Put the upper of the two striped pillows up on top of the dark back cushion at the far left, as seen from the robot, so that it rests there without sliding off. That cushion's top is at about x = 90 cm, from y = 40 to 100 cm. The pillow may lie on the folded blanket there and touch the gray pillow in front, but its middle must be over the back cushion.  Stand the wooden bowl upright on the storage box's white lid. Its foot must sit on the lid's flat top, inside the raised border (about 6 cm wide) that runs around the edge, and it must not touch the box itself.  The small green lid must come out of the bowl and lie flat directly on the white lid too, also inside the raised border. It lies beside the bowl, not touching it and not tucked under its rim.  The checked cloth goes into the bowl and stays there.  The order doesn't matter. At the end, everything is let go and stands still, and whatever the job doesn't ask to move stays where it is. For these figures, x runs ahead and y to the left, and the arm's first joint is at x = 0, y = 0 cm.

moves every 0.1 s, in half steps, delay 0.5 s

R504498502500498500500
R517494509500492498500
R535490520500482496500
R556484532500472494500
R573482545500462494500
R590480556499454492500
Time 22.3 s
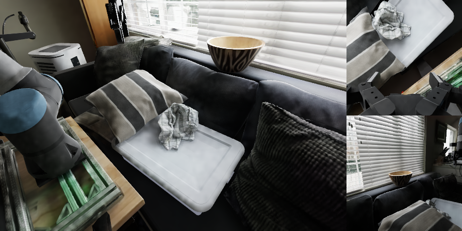C537 R459534398501600500507500400085

R603484569499446492500
R616488580497442490500
R622494592497436488500
R629502602495434486500
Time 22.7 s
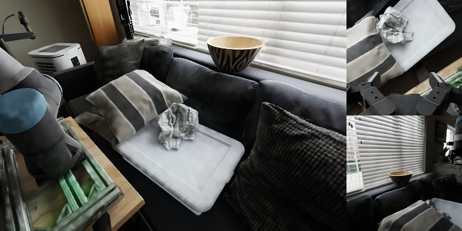C537 R468531403504600501522500402085

R630512612495430486500
R630524622493428486500
R627534628493426484500
R621544630491428485500
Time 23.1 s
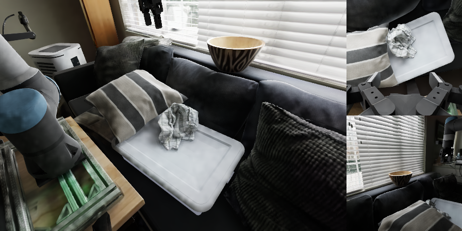C537 R489528417510599502555496416085

R613556631491430485500
R603564629491432485500
R591570626491436485500
R578572621489440485500
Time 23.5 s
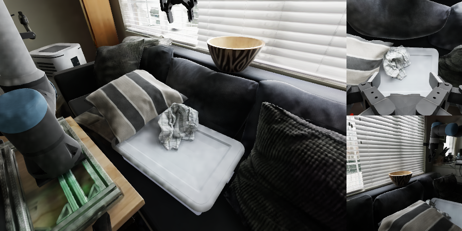C537 R513531439518598505585487449085

R566574612489446487500
R553570599491452487500
R542566585491458489500
R531556570493466490500
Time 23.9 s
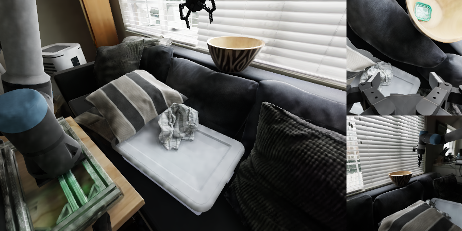C537 R533541462525596509597476490085

R522546553494474494500
R510530531496486496500
R503516514498494498500
R498506504
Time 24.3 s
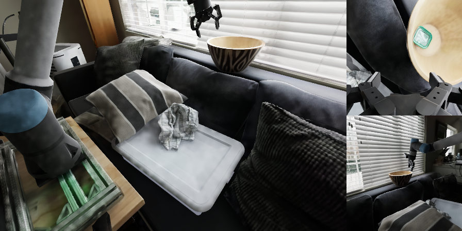C537 R544553481530594513592467522085

R498506502
R498504500
R498504500
R498504500
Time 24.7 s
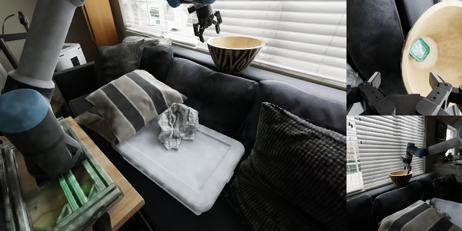C537 R547558488532594514588465533085

R498504500
R498504500
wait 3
R513538507
R535606518498500500500
R544634521
R531588512
R512524501
R506496498
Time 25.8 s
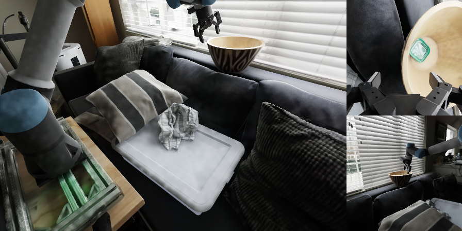C537 R547560488532594514588465533085

R506496498
R506496498
R504496496
R504498498
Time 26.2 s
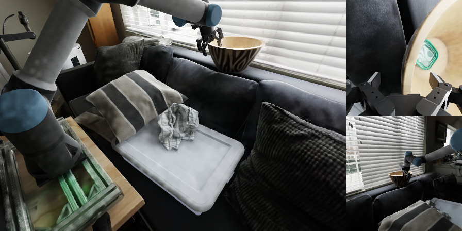C537 R552577491532594513588466534085

hold
R502496500
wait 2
R500498498500500500460
R500498498500500500460
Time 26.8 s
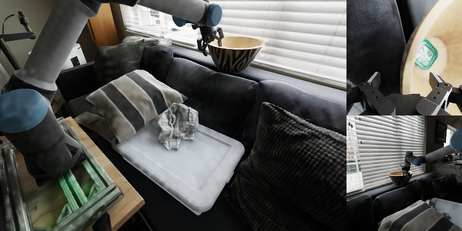C537 R553577491532594513588466534085

R500498500500500500460
R500498500500500500460
R500498500500500500460
R500500500500500500460
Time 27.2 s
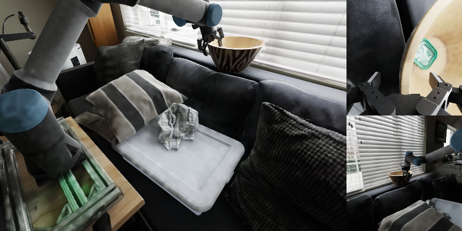C537 R553577491532594513588466534083

R500500500500500498473
R500500500500500498482
R500500500500500500482
R498498502500500500482
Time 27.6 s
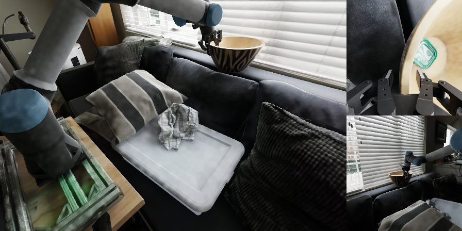C537 R553577491532594513588466534027

hold
hold
hold
hold
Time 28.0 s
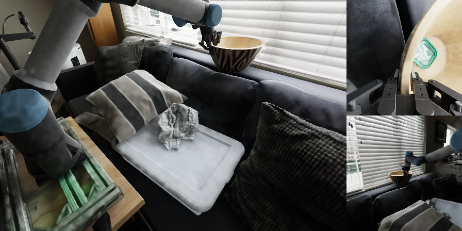C537 R553577490532594513588465534018

R500488502
R500476502
R500466502
R500462502
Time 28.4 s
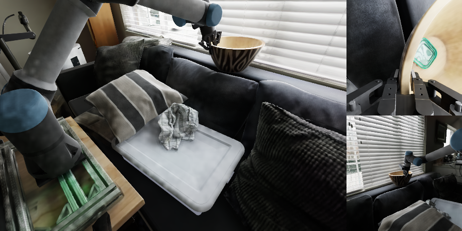C537 R553577491532594513587465534018

R500460502
R500458502
R500460502
R500472502
R500482502
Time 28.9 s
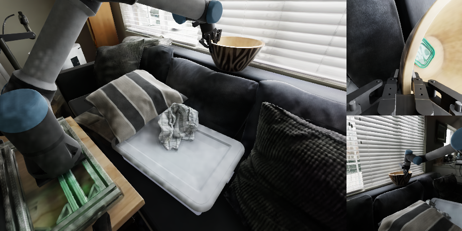C537 R553573490532594512588466534018

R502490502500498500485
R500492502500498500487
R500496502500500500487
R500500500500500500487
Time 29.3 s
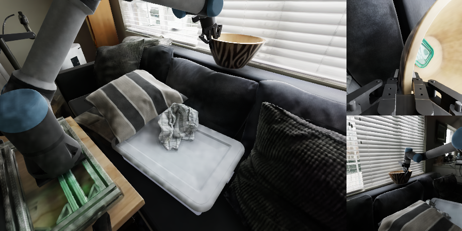C537 R553568490532594512588466534015

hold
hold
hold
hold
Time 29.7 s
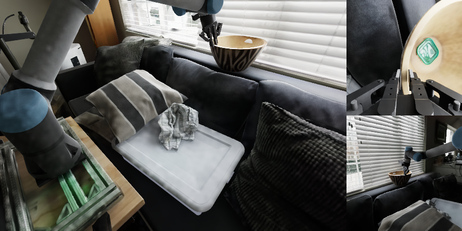C537 R553567491532594513587465534013

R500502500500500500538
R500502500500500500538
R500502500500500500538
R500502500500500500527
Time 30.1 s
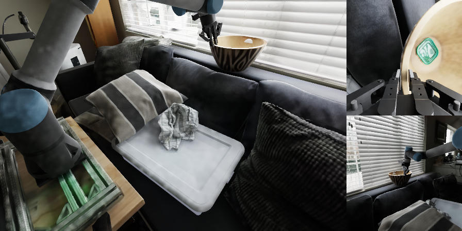C537 R553567491532594513587466535013

R500502500500500500515
hold
hold
hold
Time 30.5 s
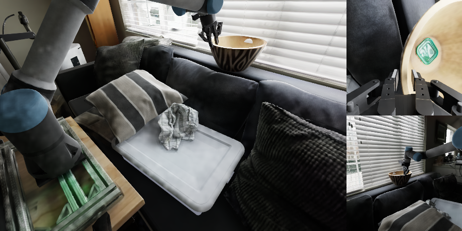C537 R553566491532594513587465535036

hold
hold
hold
hold
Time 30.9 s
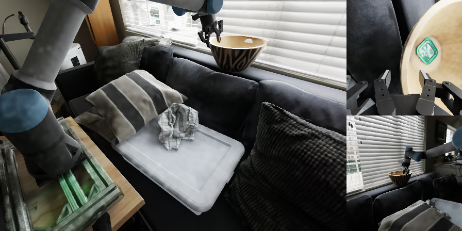C537 R553567491532594513587465534051

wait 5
R506522504
R519560509502500502500
R521574511504500504500
R515546507
R506512502
R504498500
R504498498
R504498498
hold
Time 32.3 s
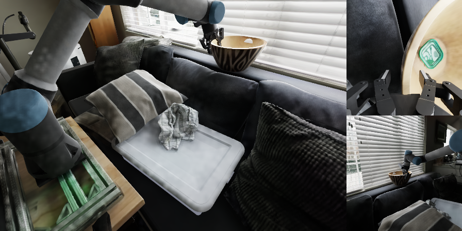C537 R555577492530594514588466534051

hold
hold
R500498500500500500460
R500498500500500500460
R500498500500500500460
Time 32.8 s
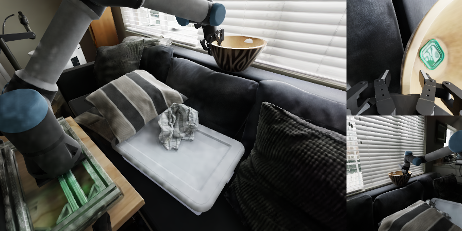C537 R555577492531594514588466534051

R500498500500500498466
R500498500500500500481
R500500500500500500483
R498500500500500500483
R498500500500500500483
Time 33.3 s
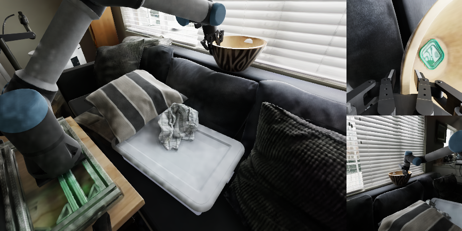C537 R555577492530594514588466534019

hold
hold
hold
hold
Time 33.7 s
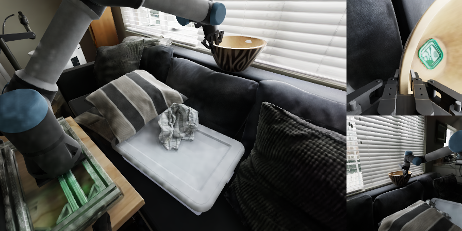C537 R556577492531594515588466534017

R494490498
R490480495
R485470493
R486466495
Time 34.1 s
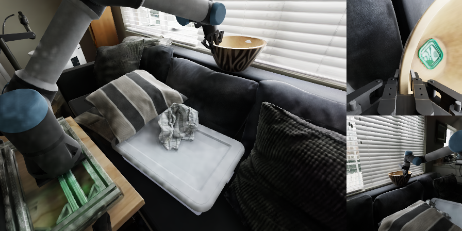C537 R556577492531594514588466534017

R486462495
R486462497
R486460495
R488464499
R494472500
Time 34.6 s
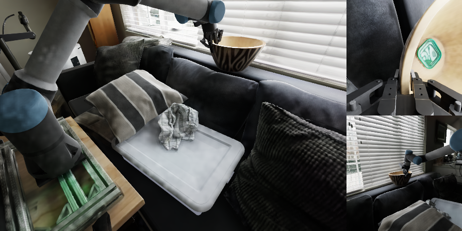C537 R554574491530594514588467534017

R498480502
R500484502
R500484504
R500484504
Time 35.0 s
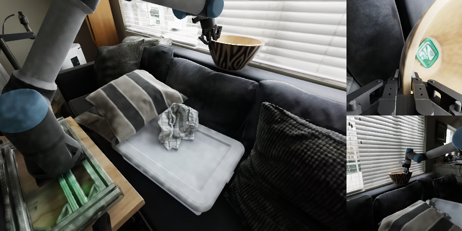C537 R551569489530594514588467534017

R500484504
R500488502
R500494502
R500494502
hold
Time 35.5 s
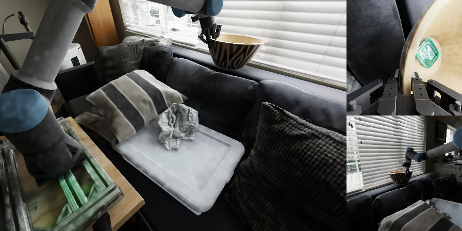C537 R551568490530594514588467534017

hold
hold
hold
R499496486500506500490
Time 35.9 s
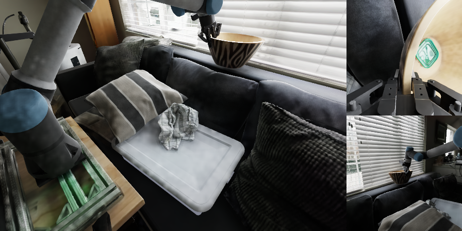C537 R551567490530594514588466534017

R497484450500518500490
R491470396500536502490
R481458343500554502490
R465454304500568502490
R445456279500576502490
R424464271500578500490
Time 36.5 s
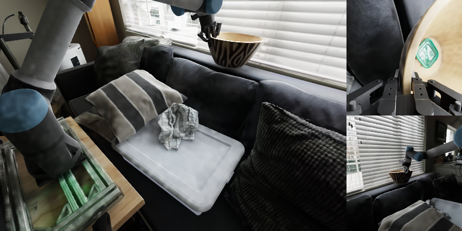C537 R550566487531594513589466531017

R411476275500578498490
R402492294498574496490
R406500326500564496490
R419508367500550498490
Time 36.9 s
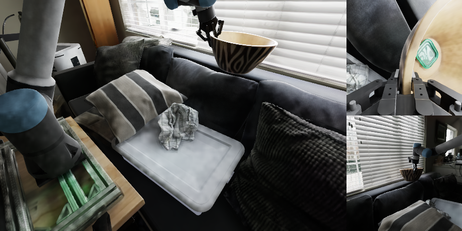C537 R544558455533595501594467494017

R446508415500530498490
R477506459498514500490
R495506486
R502506496
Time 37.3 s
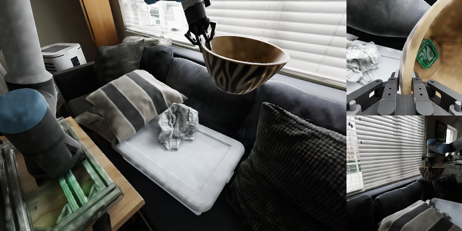C537 R527554418531594485581465453017

R500508496
R500508496
R500508496
R502506496
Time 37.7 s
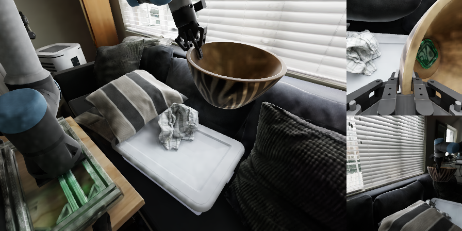C537 R520554408530593481574465443017

R500504498
hold
hold
hold
R500522500500504500490
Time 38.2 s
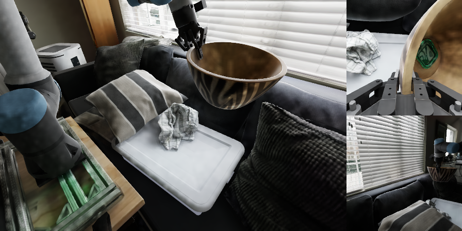C537 R520555408530593481574465443017

R494580500500512502490
R482654497500522504490
R459716493498530506490
R435742482496534504490
R410738472496536504490
R397708463496534502490
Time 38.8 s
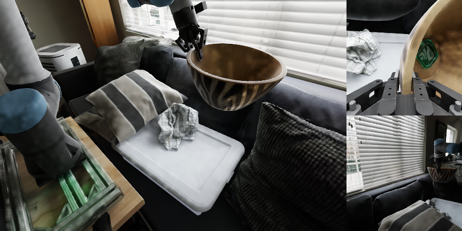C537 R520559407529594480572465440017

R403660462496528502490
R432600473496518500490
R467542488498508500490
R492510499
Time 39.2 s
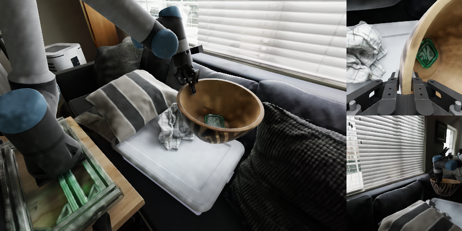C537 R510601404522594473559466427017

hold
hold
hold
hold
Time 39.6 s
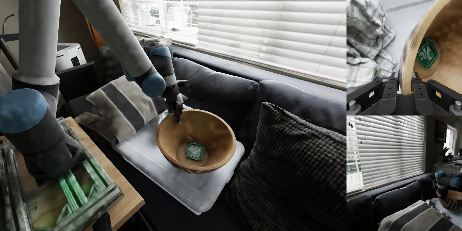C537 R496623398517594469549465420017

R500514502
R500540502
R500552502
R498534500
R498512500
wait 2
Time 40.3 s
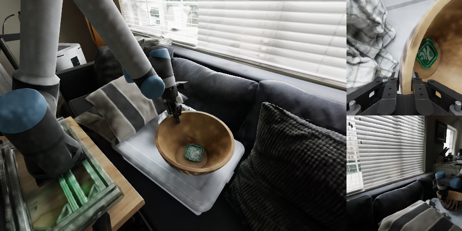C537 R496625399517594469549465420017

hold
R498502500500500500521
R500502500500500500521
R500502500500500500521
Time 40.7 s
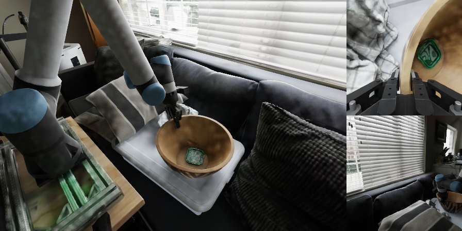C537 R496629399517593469549464421017

R500500500500500502512
R498500500
hold
hold
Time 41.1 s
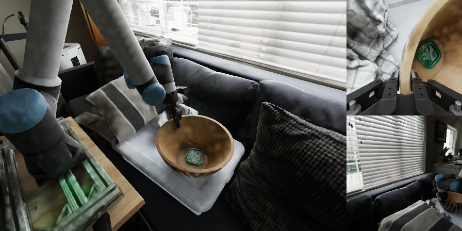C537 R496629399517593469549464421026

hold
hold
hold
hold
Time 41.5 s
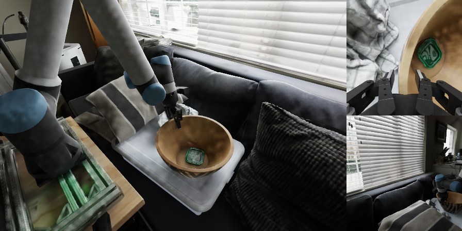C537 R496630399517594469549465421038

R500488504500500500540
R497478508500500500540
R497468510500500498540
R495468512500500498533
R495468512500500500522
R495470512500500500510
R495470510
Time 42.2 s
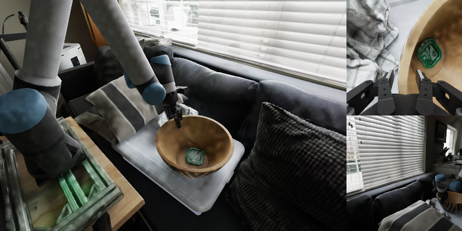C537 R496628399516594469550465421052

R495468512
R495468512
R495466512
R495468512
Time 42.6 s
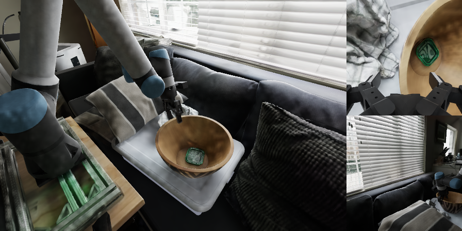C537 R495623401516594469549465420085

R495468512
R499480510
R500490504
R500498502
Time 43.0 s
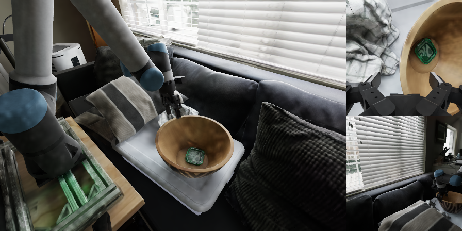C537 R494617403517593469549465420085

hold
hold
R498498506
R491490519496494496500
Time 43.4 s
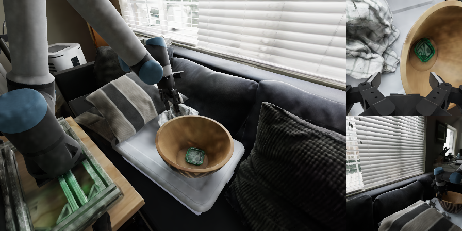C537 R493613404517593469549465420085

R480478537491488493500
R468464556487480487500
R455450573487474481500
R442438590484470475500
R427426601486466471500
R411416610486462467500
R394404615487458463500
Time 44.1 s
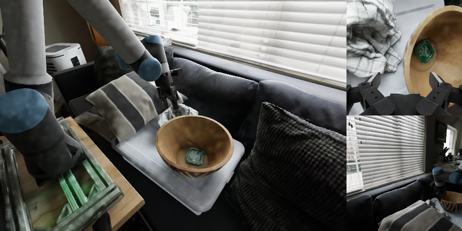C537 R490610410522591466553459425085

R376394619491456458500
R359386616497454458500
R343380609501454456500
R330376598505454458500
